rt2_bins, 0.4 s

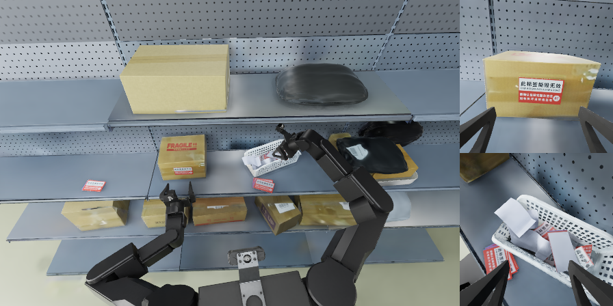R 682 -244 162, 47 45 -76, 70 -72 1, 67. L 621 208 81, 99 -10 12, -10 -99 7, 94. Base. Camera -4 64 925, 68 -9 -73, -15 -99 -2

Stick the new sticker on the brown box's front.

0 127 127 128 129 127 129 81 128 128 128 128 128 128 14 128 128 128
